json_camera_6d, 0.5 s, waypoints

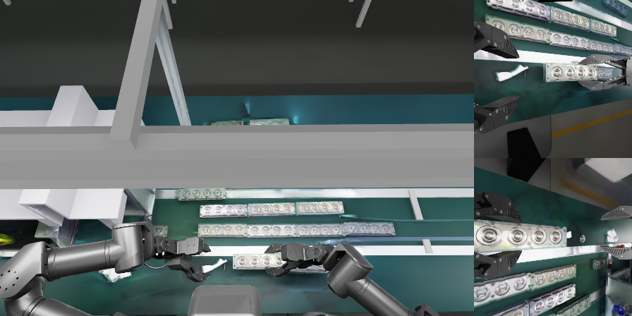R 117 382 1130, -63 37 69, -1 -88 47, 54. L -104 370 1079, 53 41 75, 0 88 -48, 74. Camera 1281, -1 -48 -88
{"right": {"position": [0.117, 0.382, 1.130], "rotation": [-0.780, -0.290, -0.555, -0.006, -0.882, 0.470], "gripper": 0.054}, "left": {"position": [-0.104, 0.370, 1.079], "rotation": [0.850, -0.254, -0.461, 0.002, 0.877, -0.480], "gripper": 0.074}}

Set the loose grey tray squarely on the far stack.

{"right": {"position": [0.243, 0.384, 1.131], "rotation": [-0.774, -0.318, -0.547, 0.021, -0.877, 0.480], "gripper": 0.013}, "left": {"position": [-0.106, 0.373, 1.081], "rotation": [0.854, -0.257, -0.453, 0.006, 0.874, -0.485], "gripper": 0.075}}
